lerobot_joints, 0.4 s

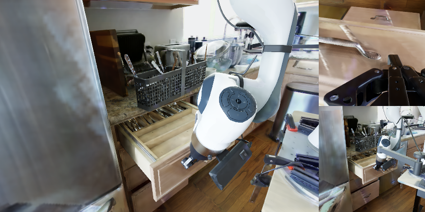R joints 31 30 15 -135 -80 143 128, 351 289 -108, 38 -28 -88, 23 95 -21, 0. Camera 151 669 319, 60 -66 -44, -75 -66 -4
{"j1.pos": 30.7, "j2.pos": 30.4, "j3.pos": 15.0, "j4.pos": -135.3, "j5.pos": -79.7, "j6.pos": 142.8, "j7.pos": 128.3, "grip.pos": 0}

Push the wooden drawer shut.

{"j1.pos": 33.1, "j2.pos": 36.6, "j3.pos": 8.7, "j4.pos": -128.9, "j5.pos": -96.8, "j6.pos": 138.7, "j7.pos": 140.3, "grip.pos": 0}
